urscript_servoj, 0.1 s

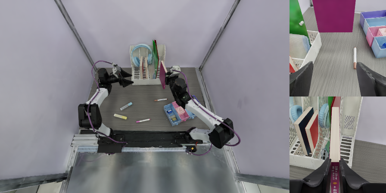R joints 33 70 55 17 21 -1, 384 -130 339, 98 21 2, 21 -98 1, 12. L joints -2 90 63 29 75 0, 381 129 297, 22 -97 1, -97 -22 -1, 60. Camera -167 10 966, 50 2 -86, 0 -100 -3
servoj([0.5757, 1.2233, 0.9624, 0.2891, 0.3655, -0.0154]) # right
rq_move(221) # right
servoj([-0.0281, 1.5751, 1.0980, 0.5013, 1.3082, -0.0073]) # left
rq_move(83) # left

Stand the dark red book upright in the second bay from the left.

servoj([0.4592, 1.2110, 0.9486, 0.2948, -0.0192, -0.0086]) # right
rq_move(255) # right
servoj([-0.0458, 1.6483, 1.2060, 0.3685, 1.4616, 0.0558]) # left
rq_move(82) # left
